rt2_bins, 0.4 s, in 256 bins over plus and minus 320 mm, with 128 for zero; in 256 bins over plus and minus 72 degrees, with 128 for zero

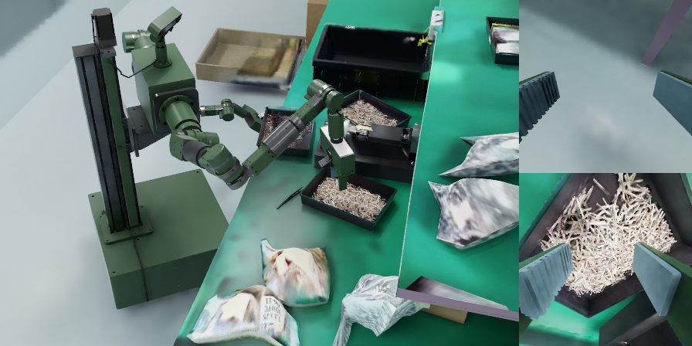R 426 -700 91, 12 -1 -99, 7 100 0, 54. L 642 388 -488, 75 -1 -67, -2 -100 0, 86. Base. Head -45 30. Camera -314 -1986 1296, 28 73 -63, 93 -36 0

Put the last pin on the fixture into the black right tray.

0 116 129 145 129 127 128 78 128 128 128 128 128 128 0 128 128 128 128 128
